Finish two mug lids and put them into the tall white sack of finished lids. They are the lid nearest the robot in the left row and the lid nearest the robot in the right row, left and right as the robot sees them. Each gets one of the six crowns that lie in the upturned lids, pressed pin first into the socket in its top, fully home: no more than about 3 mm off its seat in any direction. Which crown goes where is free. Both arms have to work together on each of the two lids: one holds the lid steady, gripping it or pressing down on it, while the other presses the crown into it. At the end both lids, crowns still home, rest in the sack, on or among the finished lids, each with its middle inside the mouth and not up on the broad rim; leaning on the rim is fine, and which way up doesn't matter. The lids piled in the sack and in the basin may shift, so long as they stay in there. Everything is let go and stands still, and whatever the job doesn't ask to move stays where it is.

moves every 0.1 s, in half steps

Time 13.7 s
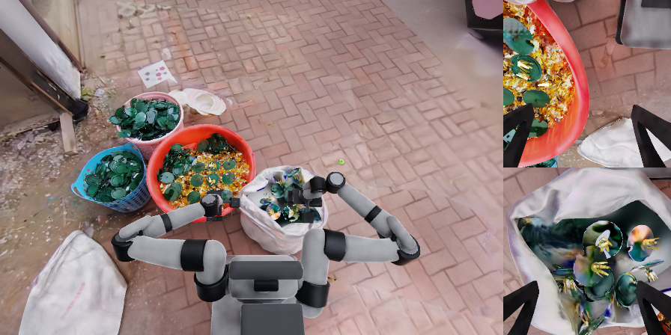C562 R552772350502600498400502500089e612709293 L457791351498600503505503400089e406704295

L499502506e500502502
L490508522504502499500e501506504
L482518546506504499500e499512508
L468528571510506498500e501520514
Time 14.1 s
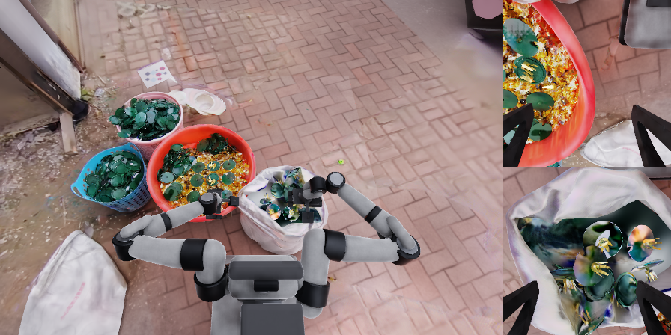C562 R552772350502600498400502500089e612709293 L455794356500600504503504400089e406706296

L463534586512508498500e503526518
L456542591512508498500e504534522
L450548593512510498500e504540524
L444552592512510498500e506542523
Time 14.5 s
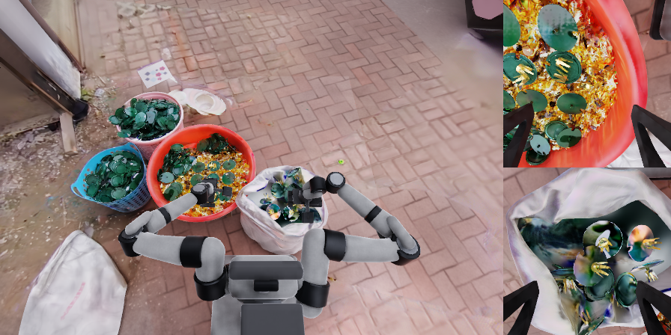C562 R552772350502600498400502500089e612709293 L447802375503599512496512401089e407712300

L438558581509510496500e508546521
L432562572508510497500e508548519
L427566556506508497500e509550517
L430568537501508496500e511550514
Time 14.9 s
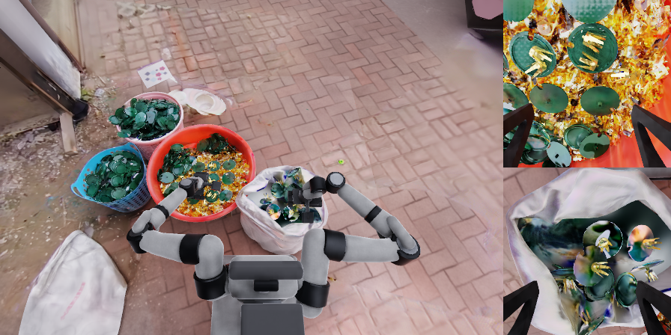C562 R552772350502600498400502500089e612709293 L433815388507598517489517402089e408722304

L432568519499508494500e510548512
L436568506499506494500e512544510
L442564492497504494500e511540506
L450558485495504495500e509536504
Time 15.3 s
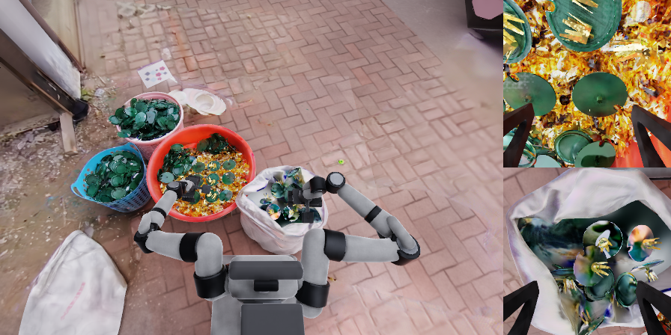C562 R552772350502600498400502500089e612709293 L421828388512598514486516402089e411730306

L462546483497502494500e509530504
L471534485497502494500e507520503
L480520491e504512501
L488504500e502504500
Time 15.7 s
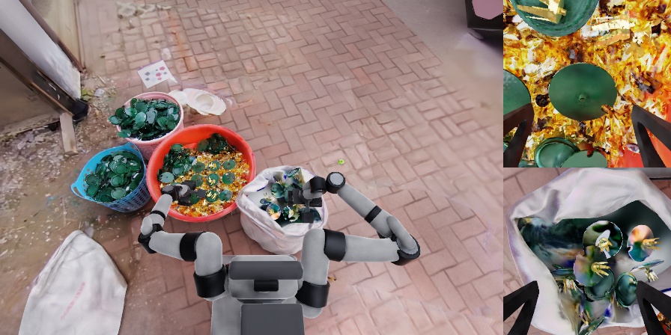C562 R552772350502600498400502500089e612709293 L417835385516598512485514402089e412735306

L494496503
L492496503
L492496503
L492496503
L492496503
L494496501
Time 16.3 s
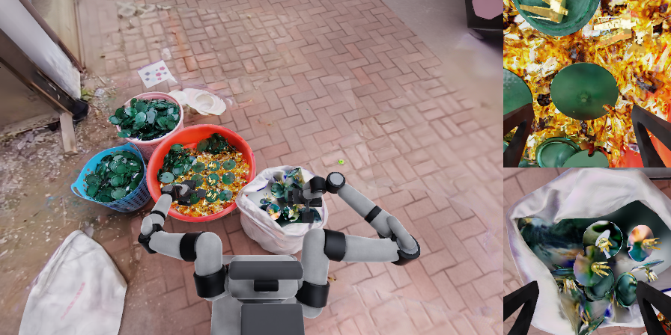C562 R552772350502600498400502500089e612710293 L417835386516598512485515402089e412735306

L496498499
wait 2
R491506504501502504500e500508502
R462520513501506518500e498534511
R420536527501514536500e494568521
R386548541499522551500e485600527
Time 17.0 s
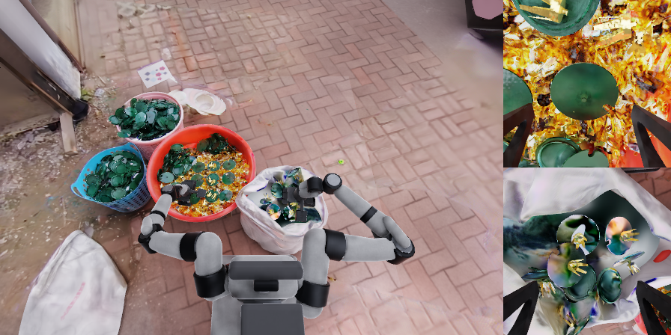C562 R541776355485599500401485507089e611718295 L417835386516598512485515402089e412735306

R359548550499526563500e473622527
R342540558501530571500e460636524
R337528565504534575500e446642516
R342512568504538575500e432638506
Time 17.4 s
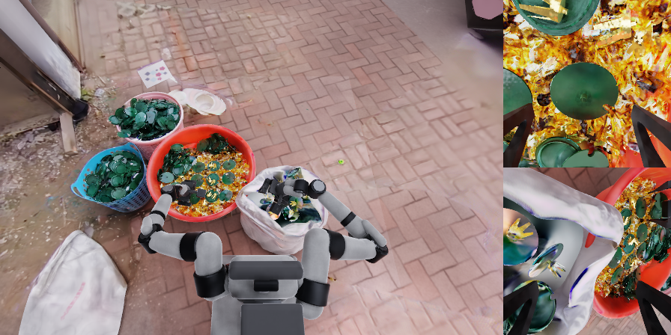C562 R514783366446584510420446524089e604741300 L417835386516598512485515402089e412735306

R358496567503538571500e423626500
R382484564504536564500e420608494
R409480555506534554500e425586491
R435482543503526540500e439564491
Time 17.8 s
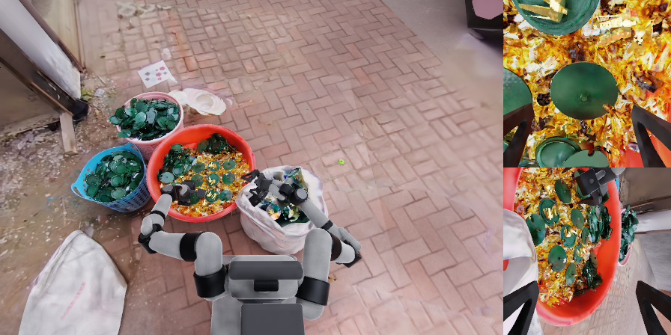C562 R489780380419549532463415538089e589763299 L417835386516598512485515402089e412735306

R462488523500516524500e460538493
R486496513500508510500e483514497
R496500503
hold
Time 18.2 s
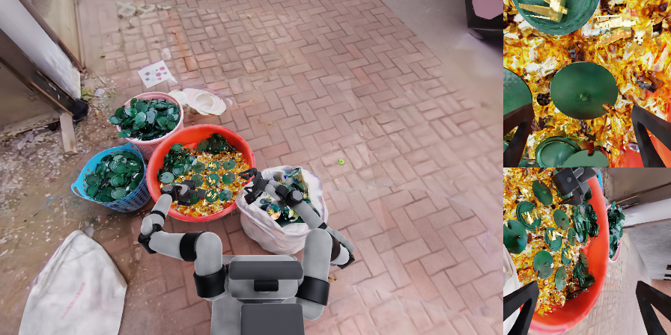C562 R486779382417543536471413539089e585767298 L417835386516598512485515402089e412735306

hold
hold
L499514504498500498460
L497530505498498498460
L500538502496498499460
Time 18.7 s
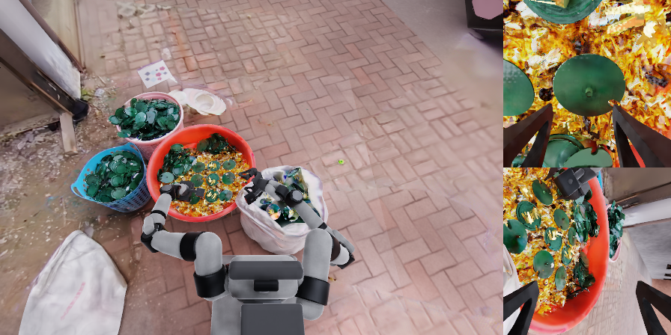C562 R486779383417543536472413539089e585767298 L415837387515598513486515402046e414737308

L511540494496502499471
L509526496498500498487
L504514499
L500508500
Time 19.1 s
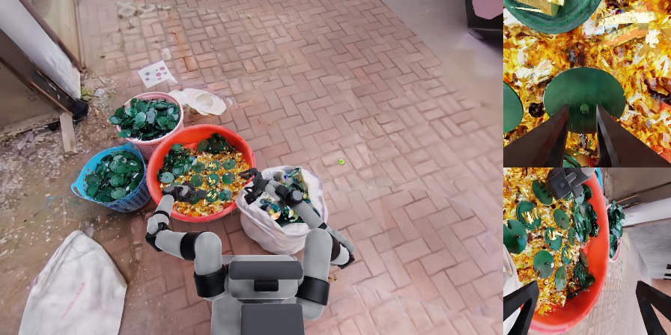C562 R486779383417543536472413539089e585767298 L417841387516598512485514402025e416740309

L500508498
L500506498498500500481
L498506498498500500481
L498504498500500500493
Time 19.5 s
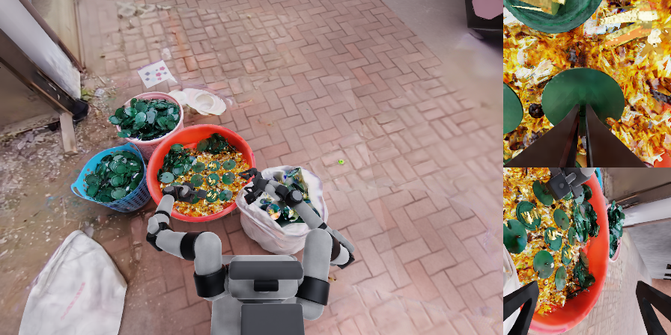C562 R486779383417543536472413539089e585767298 L417841387516598512485514402006e416740309

hold
L499504496
L501504496
L502502498500500500507
L500504498
L499482496
L492460491
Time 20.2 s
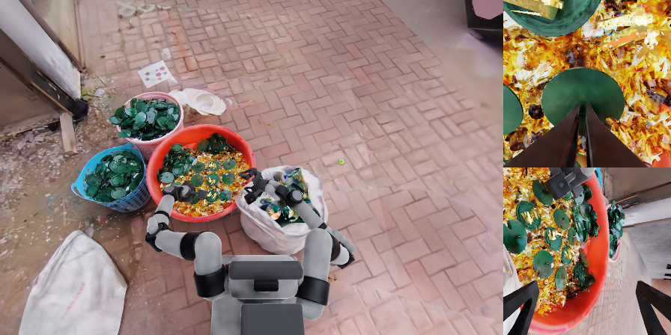C562 R486779383417543536472413539089e585767298 L417841387516598511485514402006e416740309

L497434494501498494500
L496418501502494489500
L520422507506492479500
L539438503506490468500
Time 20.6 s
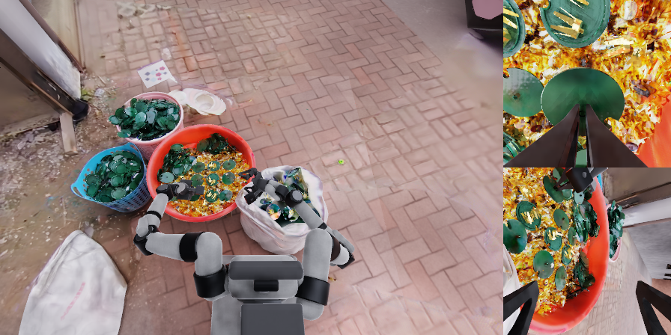C562 R486779383417543536472413539089e585767298 L421827386529595515491518402006e409731304

L551454499508490464500
L552460497508490464500
L552460497507490462500
L553456500507490462500
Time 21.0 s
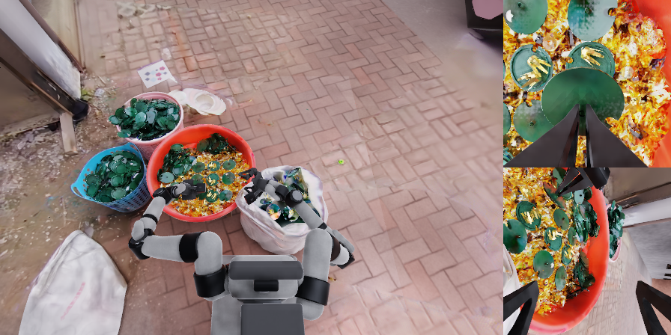C562 R486779383417543536472413539089e585767298 L432819385552583522504523403006e407730300

L551456503508490464500
L554452504508490464500
L552452505508488464500
L551454503509488462500
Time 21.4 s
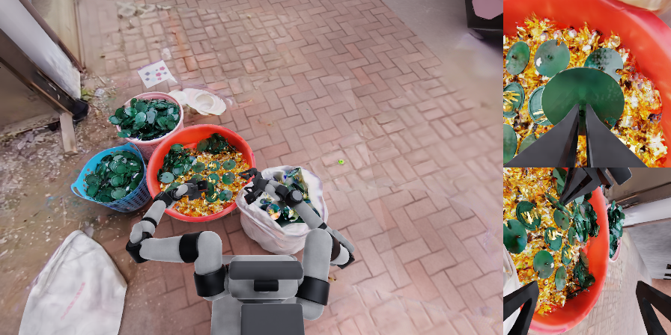C562 R486779383417543536472413539089e585767298 L444810386569565531518525405006e405730297

L553456498507490462500
L553460498505490462500
L553456500507488462500
L555458498507488462500
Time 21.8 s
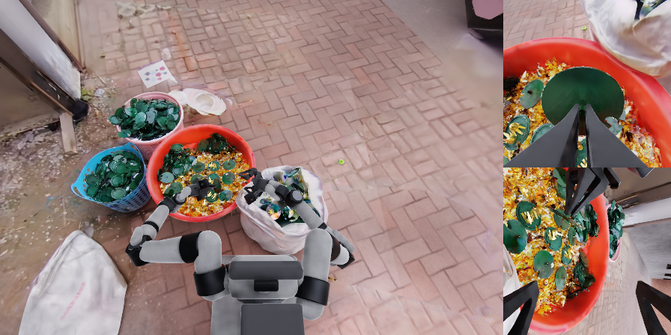C562 R486779383417543536472413539089e585767298 L454801387581542540533524409006e405732295

L556460496505490462500
L555458498507490462500
L555456500507490462500
L559458499507490460500
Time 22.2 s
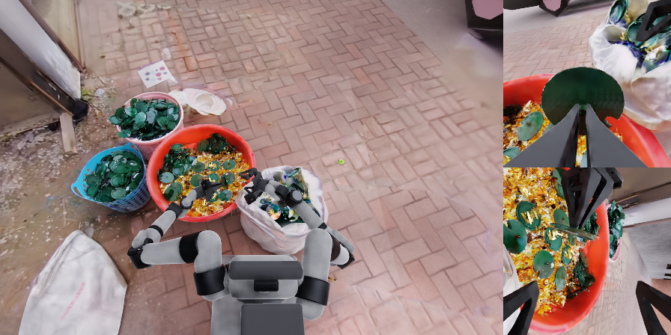C562 R486779383417543536472413539089e585767298 L464793387586518548545519413006e406736293

L558460497506492464500
L556462496504492467500
L548466493504494477500
L543472490503496485500
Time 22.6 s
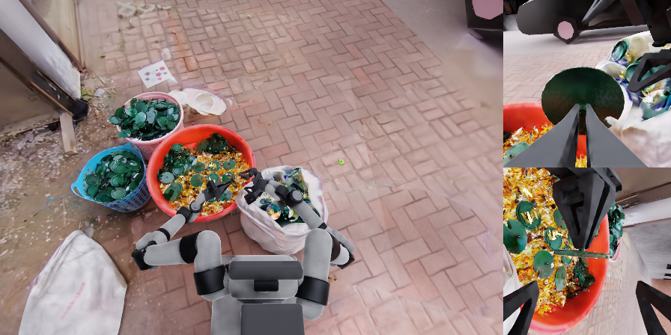C562 R486779383417543536472413539089e585767298 L474786386585500553553512416006e407741293

L529480493501500492500
L521486494
L515490495
L513492496
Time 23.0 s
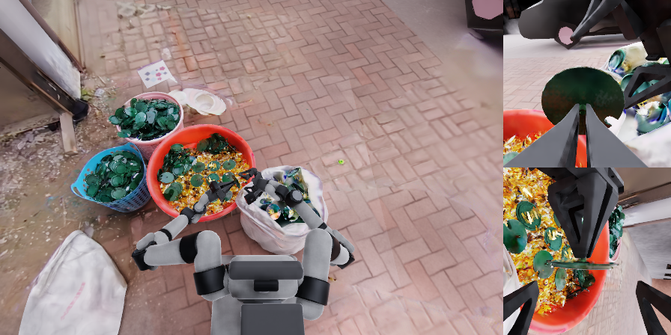C562 R486779383417543536472413539089e585767298 L478784384584497553553510416006e407741293

L513492496
L513490496
L511490496
L506492499
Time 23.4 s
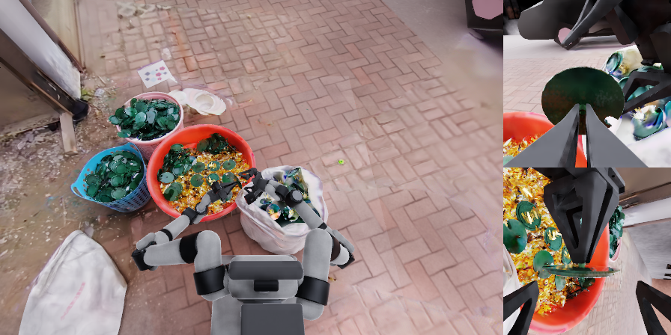C562 R486779383417543536472413539089e585767298 L480783384585497553553510416006e407741293

L502496502
L502496502
L502496500
L502496500
L502496500
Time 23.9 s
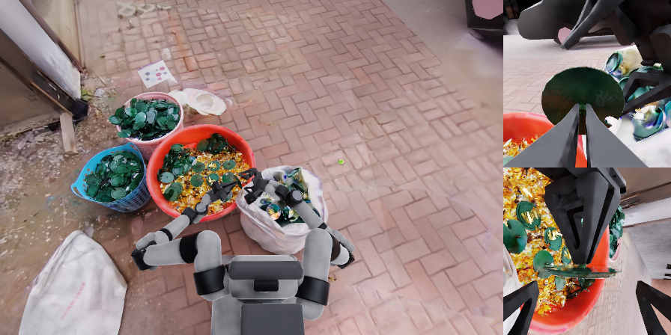C562 R486779383417543536472413539089e585767298 L480783384585497553553510416006e407740293

hold
hold
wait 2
L504496499502498500500
L508492499504498499500
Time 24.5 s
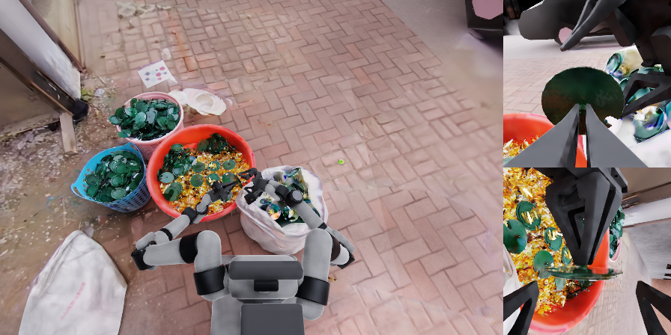C562 R486779383417543536472413539089e585767298 L481782384584497554554511416006e407740293

L509490496506498497500
L508492497
L509494494
L509496494
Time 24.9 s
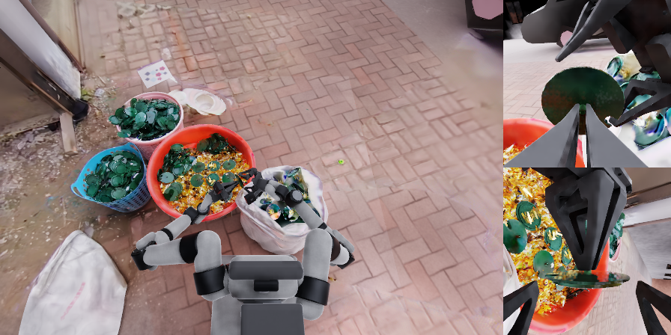C562 R486779383417543536472413539089e585767298 L482780383584495554554512417006e407740293

L508496497
L508496497502500500500
L507498495
L506498497
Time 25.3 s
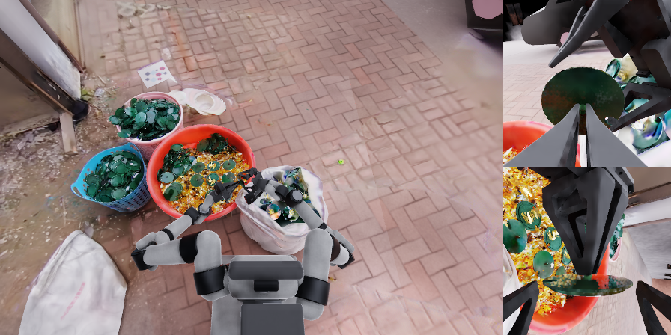C562 R486779383417543536472413539089e585767298 L484780382584495554554513417006e407740293

L506496497
L506496497
L508496497
L508496497
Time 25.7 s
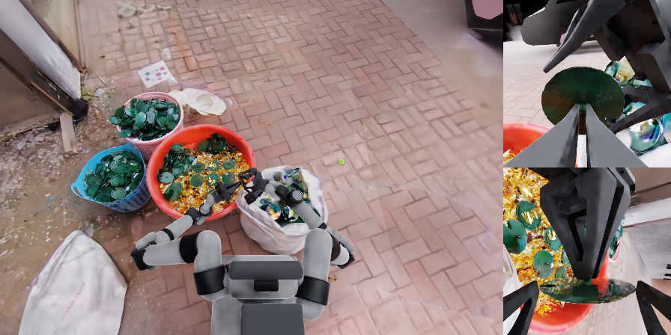C562 R486779383417543536472413539089e585767298 L485779382584494554554513417006e407740293

L508496497
L506496497
R500500500500500500478
R500500500500500500478
